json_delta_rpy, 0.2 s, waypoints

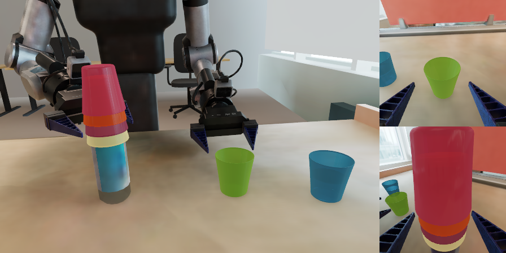R 466 -9 157, 78 61 -14, 62 -78 0, 102. L 430 242 80, 98 -3 -20, -3 -100 -2, 98. Camera 965 109 311, -95 8 -31, 10 99 -3

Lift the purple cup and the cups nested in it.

{"right": {"position": {"x": 0.0, "y": 0.0, "z": 0.1}, "grip": 1.00}, "left": {"position": {"x": -4.0, "y": 0.0, "z": 1.9}, "rotation": {"roll": -0.5, "pitch": 0.0, "yaw": 0.0}, "grip": 1.00}}
